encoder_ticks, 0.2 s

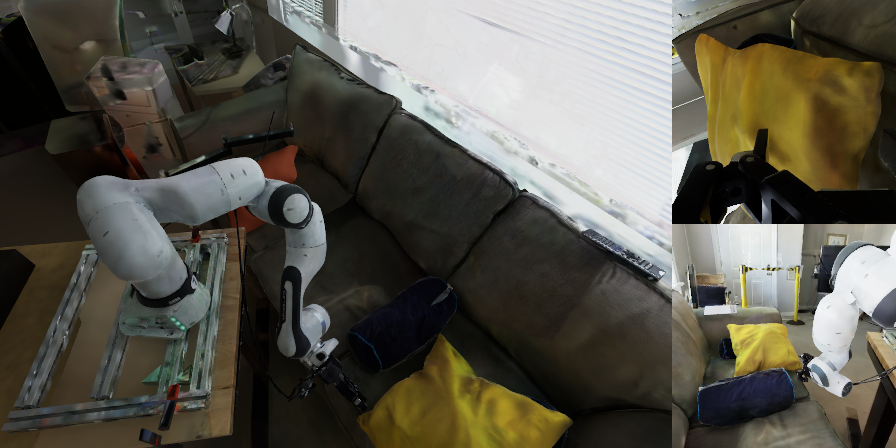R joints 35 97 -27 -103 -111 125 139, 467 -248 270, 67 -72 -21, 10 37 -92, 81. Camera 363 -429 1353, 6 62 -78, 99 -10 0
2445,3153,1737,880,781,3466,3627,81

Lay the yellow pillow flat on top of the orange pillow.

2396,3174,1772,895,752,3441,3596,81
